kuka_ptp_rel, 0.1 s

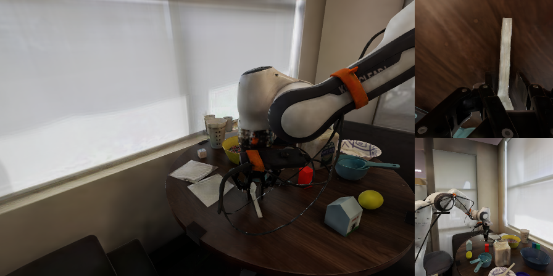R joints 1 13 20 -112 -7 123 69, 560 211 17, -2 0 -100, 68 74 -1, 34. Camera 299 616 407, 68 -62 -39, -70 -71 -8

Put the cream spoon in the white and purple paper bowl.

PTP_REL {A1 0.01, A2 0.10, A3 -0.01, A4 -0.07, A5 -0.05, A6 0.15, A7 0.04}
